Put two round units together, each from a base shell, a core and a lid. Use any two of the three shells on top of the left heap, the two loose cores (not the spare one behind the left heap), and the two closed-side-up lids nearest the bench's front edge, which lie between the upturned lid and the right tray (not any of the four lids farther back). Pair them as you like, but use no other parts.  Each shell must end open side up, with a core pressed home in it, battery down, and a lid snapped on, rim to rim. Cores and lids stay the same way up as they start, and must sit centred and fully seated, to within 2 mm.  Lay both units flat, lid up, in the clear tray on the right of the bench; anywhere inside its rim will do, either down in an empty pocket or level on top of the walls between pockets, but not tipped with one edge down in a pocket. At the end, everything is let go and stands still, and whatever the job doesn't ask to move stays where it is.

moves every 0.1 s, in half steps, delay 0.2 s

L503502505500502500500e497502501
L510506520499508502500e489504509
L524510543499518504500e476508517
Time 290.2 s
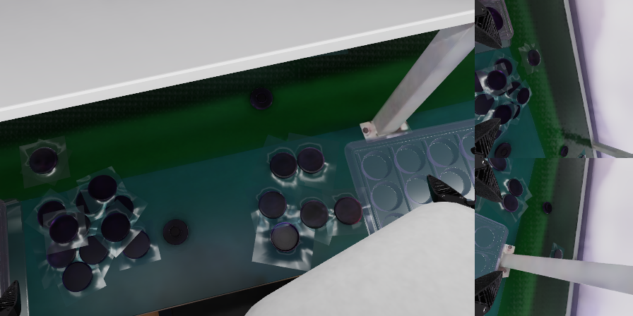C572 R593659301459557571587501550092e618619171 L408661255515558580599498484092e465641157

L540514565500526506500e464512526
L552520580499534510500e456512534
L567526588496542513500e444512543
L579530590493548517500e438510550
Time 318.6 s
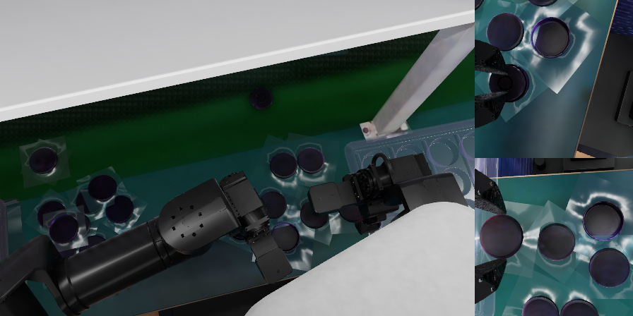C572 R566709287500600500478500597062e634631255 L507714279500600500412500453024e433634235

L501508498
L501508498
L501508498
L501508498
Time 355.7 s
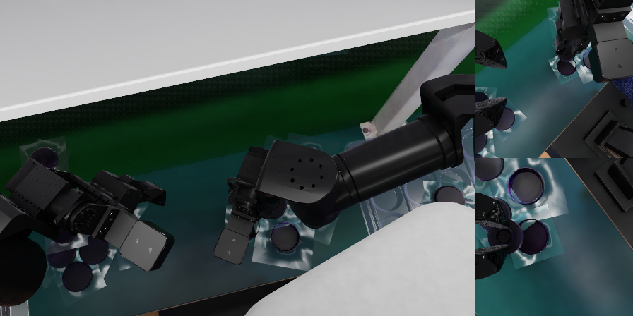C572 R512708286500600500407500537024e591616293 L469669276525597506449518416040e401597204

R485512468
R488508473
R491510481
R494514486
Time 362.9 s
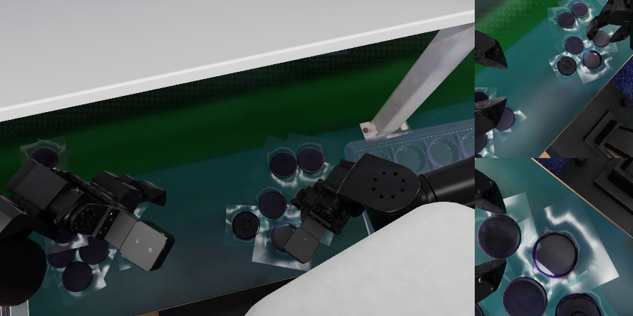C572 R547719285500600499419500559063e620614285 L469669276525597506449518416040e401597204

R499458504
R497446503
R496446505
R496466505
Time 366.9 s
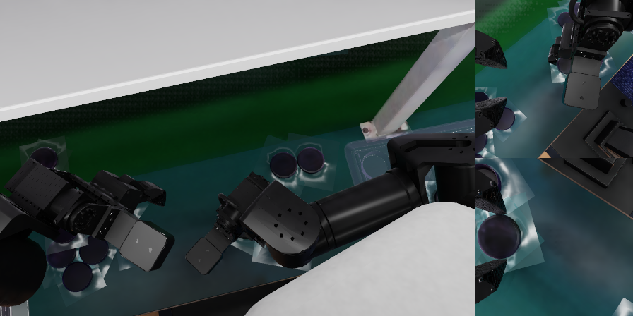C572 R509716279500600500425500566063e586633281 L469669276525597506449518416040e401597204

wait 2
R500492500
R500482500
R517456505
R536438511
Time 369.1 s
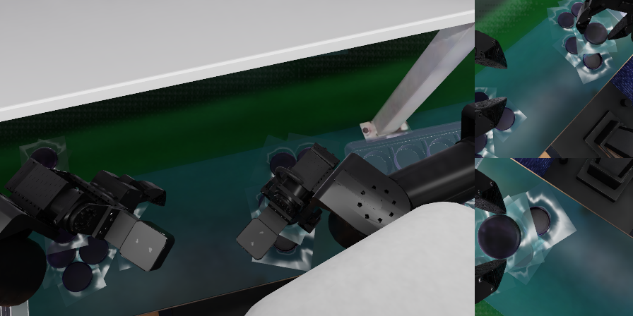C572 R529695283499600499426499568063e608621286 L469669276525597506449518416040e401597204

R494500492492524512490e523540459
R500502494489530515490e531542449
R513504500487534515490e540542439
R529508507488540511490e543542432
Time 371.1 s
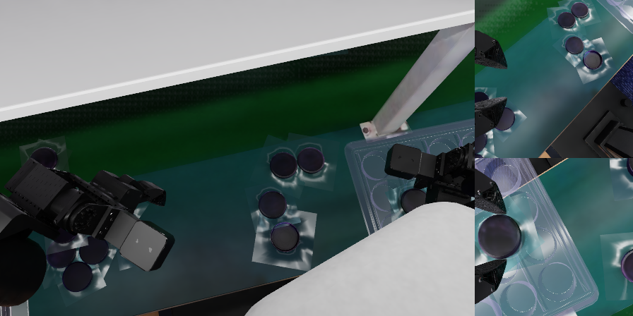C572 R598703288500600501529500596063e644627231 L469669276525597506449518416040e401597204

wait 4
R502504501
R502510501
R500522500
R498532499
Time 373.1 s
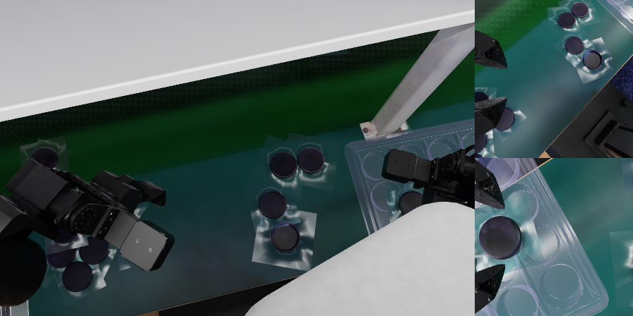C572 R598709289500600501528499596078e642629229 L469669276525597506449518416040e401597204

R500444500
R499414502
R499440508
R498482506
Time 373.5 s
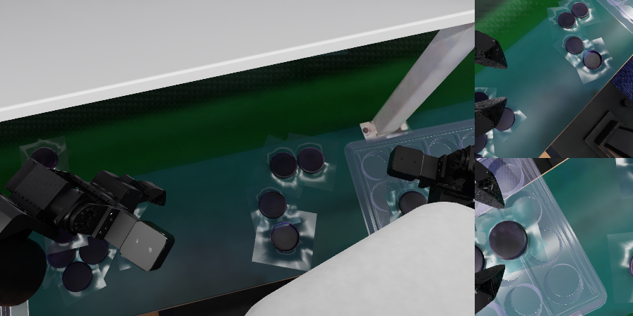C572 R599699288500600499529501596078e644627230 L469669276525597506449518416040e401597204

hold
hold
hold
hold
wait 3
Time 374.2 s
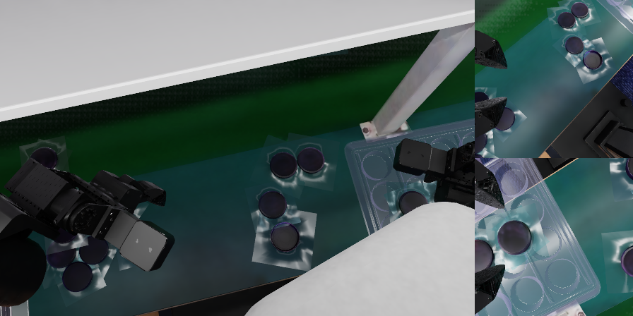C572 R599697289500600500528500596078e646625233 L469669276525597506449518416040e401597204

hold
hold
hold
hold
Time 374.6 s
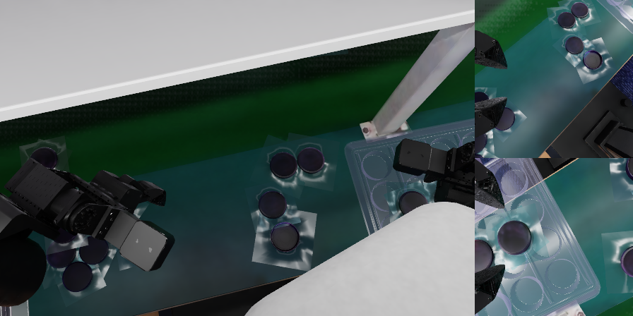C572 R599697289500600500528500596078e646625233 L469669276525597506449518416040e401597204

hold
hold
hold
hold
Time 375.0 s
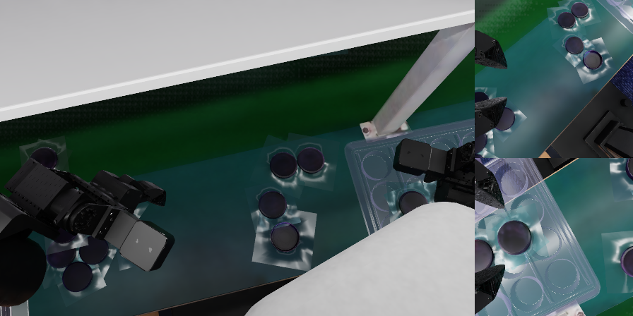C572 R599697289500600500528500596078e646625233 L469669276525597506449518416040e401597204

done
